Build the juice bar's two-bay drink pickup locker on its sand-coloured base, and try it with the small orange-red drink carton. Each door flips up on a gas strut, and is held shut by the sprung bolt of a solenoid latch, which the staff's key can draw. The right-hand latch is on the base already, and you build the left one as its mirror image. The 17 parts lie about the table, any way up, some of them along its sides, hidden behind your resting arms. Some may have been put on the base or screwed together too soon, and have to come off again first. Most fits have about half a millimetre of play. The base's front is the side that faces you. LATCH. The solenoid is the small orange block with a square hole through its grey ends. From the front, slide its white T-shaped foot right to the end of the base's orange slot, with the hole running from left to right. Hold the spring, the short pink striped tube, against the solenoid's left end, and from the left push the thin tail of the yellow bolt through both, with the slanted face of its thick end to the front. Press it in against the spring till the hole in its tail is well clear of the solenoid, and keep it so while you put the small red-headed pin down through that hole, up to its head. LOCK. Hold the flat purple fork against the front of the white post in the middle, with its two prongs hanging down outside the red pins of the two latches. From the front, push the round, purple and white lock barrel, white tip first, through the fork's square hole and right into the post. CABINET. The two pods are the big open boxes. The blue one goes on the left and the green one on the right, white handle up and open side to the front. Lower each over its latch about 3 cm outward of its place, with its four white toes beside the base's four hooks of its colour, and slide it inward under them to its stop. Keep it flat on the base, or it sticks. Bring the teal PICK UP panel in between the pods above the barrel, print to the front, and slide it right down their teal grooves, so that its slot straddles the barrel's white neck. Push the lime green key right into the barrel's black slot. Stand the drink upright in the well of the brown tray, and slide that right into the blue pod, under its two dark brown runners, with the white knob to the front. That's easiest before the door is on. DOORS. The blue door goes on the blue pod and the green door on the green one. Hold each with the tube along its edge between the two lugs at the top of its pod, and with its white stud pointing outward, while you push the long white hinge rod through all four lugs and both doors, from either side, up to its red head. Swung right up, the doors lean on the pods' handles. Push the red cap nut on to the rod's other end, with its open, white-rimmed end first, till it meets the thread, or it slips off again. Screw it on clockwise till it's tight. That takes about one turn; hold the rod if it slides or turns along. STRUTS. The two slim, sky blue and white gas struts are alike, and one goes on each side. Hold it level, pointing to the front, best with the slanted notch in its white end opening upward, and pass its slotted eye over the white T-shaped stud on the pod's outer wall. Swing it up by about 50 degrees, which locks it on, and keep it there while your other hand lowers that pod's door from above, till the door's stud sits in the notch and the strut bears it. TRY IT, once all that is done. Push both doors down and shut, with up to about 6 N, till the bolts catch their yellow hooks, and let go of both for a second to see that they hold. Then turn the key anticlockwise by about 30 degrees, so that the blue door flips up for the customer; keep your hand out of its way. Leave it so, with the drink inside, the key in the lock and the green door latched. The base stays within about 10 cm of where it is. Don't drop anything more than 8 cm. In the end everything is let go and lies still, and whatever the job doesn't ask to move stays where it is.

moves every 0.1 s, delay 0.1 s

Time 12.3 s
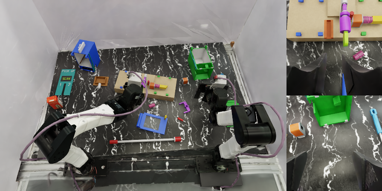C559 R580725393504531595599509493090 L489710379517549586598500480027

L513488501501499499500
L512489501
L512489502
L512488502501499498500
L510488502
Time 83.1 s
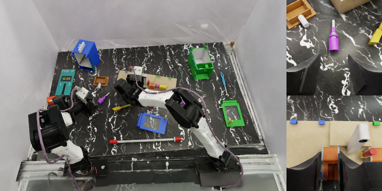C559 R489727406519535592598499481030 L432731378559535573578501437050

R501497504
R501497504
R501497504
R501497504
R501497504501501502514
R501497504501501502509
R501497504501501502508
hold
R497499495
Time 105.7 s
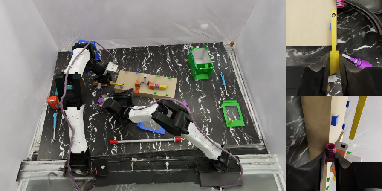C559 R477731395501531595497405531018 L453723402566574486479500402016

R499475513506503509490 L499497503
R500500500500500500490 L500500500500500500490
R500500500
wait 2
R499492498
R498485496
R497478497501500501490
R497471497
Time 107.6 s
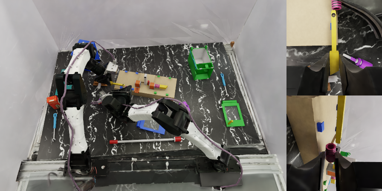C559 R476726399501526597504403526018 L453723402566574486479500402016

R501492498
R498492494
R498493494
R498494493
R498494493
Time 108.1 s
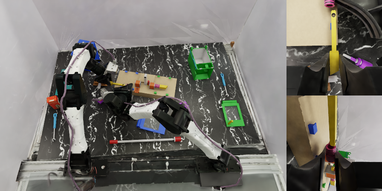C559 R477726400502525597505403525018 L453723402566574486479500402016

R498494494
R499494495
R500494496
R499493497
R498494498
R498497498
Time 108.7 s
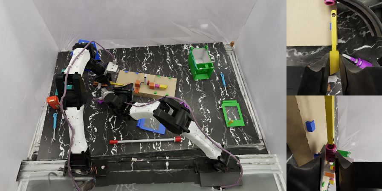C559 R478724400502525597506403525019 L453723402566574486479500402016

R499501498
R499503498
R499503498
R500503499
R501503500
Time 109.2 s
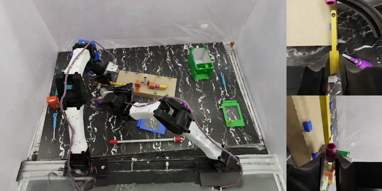C559 R477723399501525597506403525019 L453723402566574486479500402016

R501503500
R501503500
R501503500
R501502500
R500502500
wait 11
L502500501
L503499500
L505499500
L506499500500500501490
L508499500
L509499500
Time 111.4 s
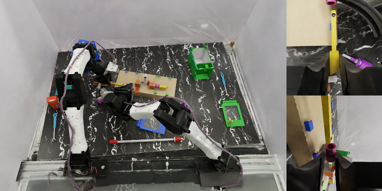C559 R477724399501525597506403525019 L454723402566574486479500402016

L508499500
L505499501
L503499502
L503499502
L503499502
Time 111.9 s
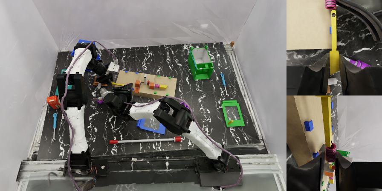C559 R477724399501525597506403525019 L455723401566574485479499402016

L502499502
L502499501
hold
hold
L499497500
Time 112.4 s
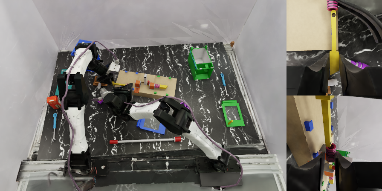C559 R477724399501525597506403525019 L456724402565574486479499402016

L499497500
L499497500
L499497500
L496497501
L493497501
L492498502500500501490
L495498501
L499498500
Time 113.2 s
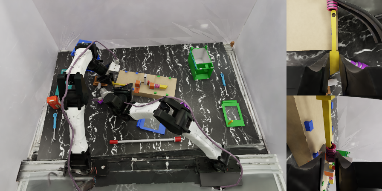C559 R477724399501525597506403525019 L456723402565574485479499402016

L500499501
L500499501
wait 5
L499499501
L499499501
L499499501
hold
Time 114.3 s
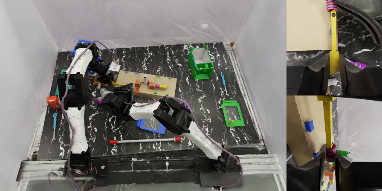C559 R477724399501525597506403525019 L456723402565575485479499402016

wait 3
L497500502
L494500503
L492500504
L495501502
L499504498
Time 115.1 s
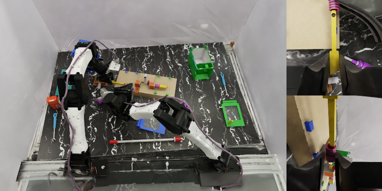C559 R477724399501525597506403525019 L456722403565575487479501402016

L500506496497501499490
L501506496497501499490
L499506496
L499506496497500499490
L499506496
L499506496
L499507496497500499490
L499506496
L499506496
L500506496497500499490
L500506496
L501505497
L501504499
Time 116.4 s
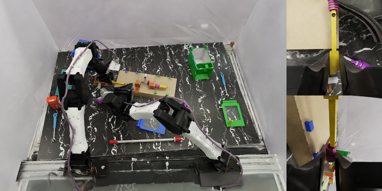C559 R477724399501525597506403525019 L456722402565575486479500402016

L502503500
L502503500
L501503501
L501503501
L501503501
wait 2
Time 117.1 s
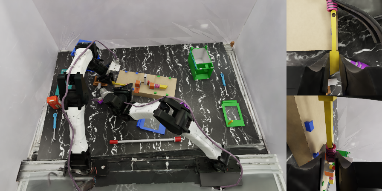C559 R477724399501525597506403525019 L456723402565574485479499402016

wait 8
L496499502
L493499502
L491499503
L492500502
L497500500
L502500498
L504500498
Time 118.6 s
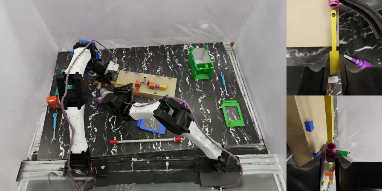C559 R477724399501525597506403525019 L454723403566574486480500402016

L504500498
L504500498
L503500498
L503500498
L503500498
L503500498
L503500498
L501500498
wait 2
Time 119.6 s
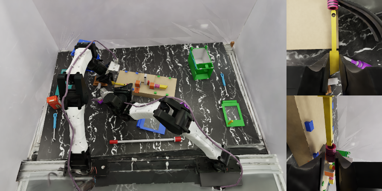C559 R477724399501525597506403525019 L455723402565574485479499402016

L499498501
L499498501
L499498501
L499498501
L499498501
L499498500
L496497501
L493497502501499501490
L496497501
L501497500
L502497500
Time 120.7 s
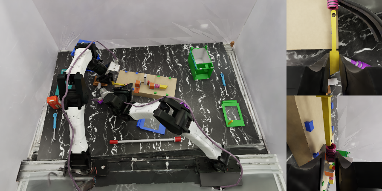C559 R477724399501525597506403525019 L455724402565574485479499402016

L502497499
L501496500
L501495500
L501494500
L501494500
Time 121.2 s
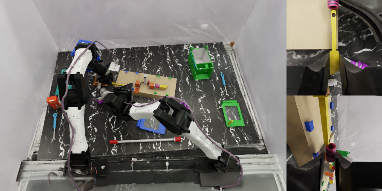C559 R477724399501525597506403525019 L455724402565574485481498402016

L501494500
L501494500
L501497500
hold
hold
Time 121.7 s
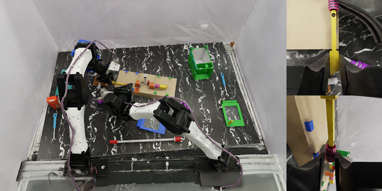C559 R477724399501525597506403525019 L456722402565574487480500402016

L498502500
L498502500
L498502500
L498502500
L499502500
L499502500
L499502500
L499502500
L501502500
L503501499499501500490
L505501499
L506501498
L508501498
L508501498
L506502499
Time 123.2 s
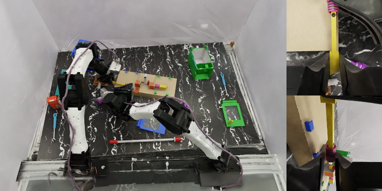C559 R477724399501525597506403525019 L457722402565575486479500402016

L505501499
L504501498
L503501499
L503501499
L502501499
L502501499
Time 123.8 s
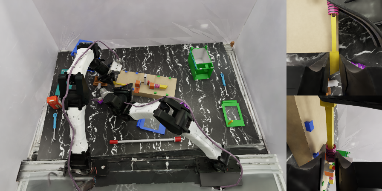C559 R477724399501525597506403525019 L458723402564575486479499402016

hold
hold
hold
L507500498
L512500497
L515500496
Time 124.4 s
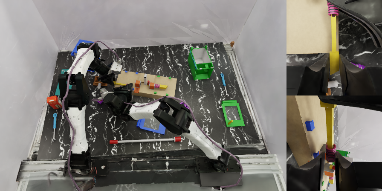C559 R477724399502526597505403526019 L458723402565575485479499402016

L513498497
R499497500 L512497497500501500490
R499497501 L510497497
R499497501 L510497497
R499497501 L511497497500500501490
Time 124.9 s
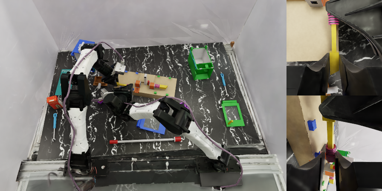C559 R478725399502526597504403526019 L463724401564575485479498402016

R499497500 L512497497
R499497500 L509498497
R500497500 L505498498
R500498500 L502498499
hold
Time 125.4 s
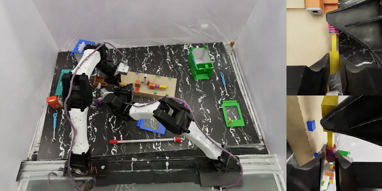C559 R477725399502526597505403525019 L466723400564575485479498402016

hold
hold
hold
R500499500500500500515
R501499500500500500515
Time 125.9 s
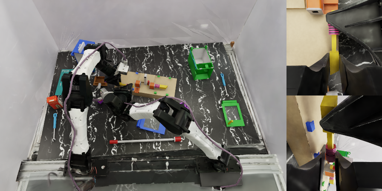C559 R477724399501525597506403525019 L466723400564575485479498402016

R501500500500500500514
L498499500
R502502499 L496499501
R502502499 L496499501
R502502499 L496499501
R502502499 L496499501
R502502499 L498499501
R501496490 L499499501
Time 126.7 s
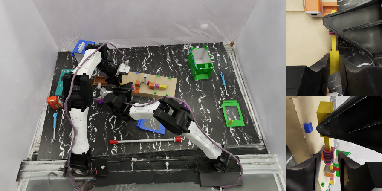C559 R477724399501524597507403524033 L467723400564575484478498402016

R500490481 L499498501
R499483474 L499498501
R497475471
R498477479
R502485489
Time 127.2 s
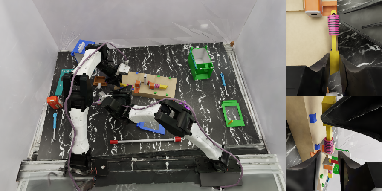C559 R476721392500526597504403526033 L467723399564575484478498402016

R505494497
R506501500
R506501500
R505500501
R504500501
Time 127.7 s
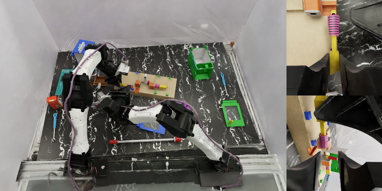C559 R476718390500525597505403525033 L467723399564575484478497402016

R502498501
hold
hold
hold
R499498500
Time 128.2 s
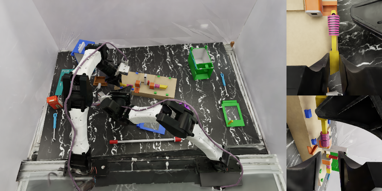C559 R476719390501525597505403525033 L467723400564575484478498402016

R499498500
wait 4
R513495499497502505500 L494495502500501497490
R526492498495504511500 L489490503499502493490
R539489495492505516500 L489493510499501493490
R545490496490506520500 L493504514497501494490
R546495496489506521500 L504522513494501497490
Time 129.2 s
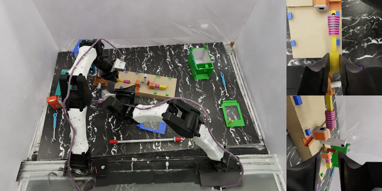C559 R484714388502528596515405528033 L462716404565575490479505402016

R545502495487505521500 L512536510491501499490
R543507492486505520500 L516539504491501500490
R542509491485504520500 L517535502492501501490
R541508491485505521500 L514528500493500500490
R541507491485505521500 L510524501494499500490
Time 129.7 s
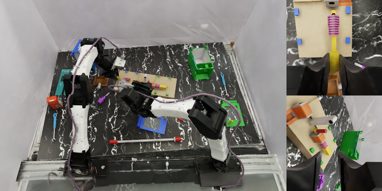C559 R505706386502541591544418536033 L464720409565575488478504403016

R541507491485505521500 L506523499494499500490
R540508490485504520500 L505522499494499500490
R532519485481502514500 L505522499494499500490
R522529481476500508500 L505522499495499500490
R514539477472498503500 L505521499495500500490
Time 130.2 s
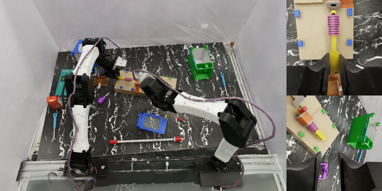C559 R521702384499552585565436540033 L464723409565575487479501402016

R513546474469497499500 L504514498497500500490
R515542473469498499500 L503508497
R515537474469498500500 L502502498
R513533475470499501496
R512530475470498501500 L500497499
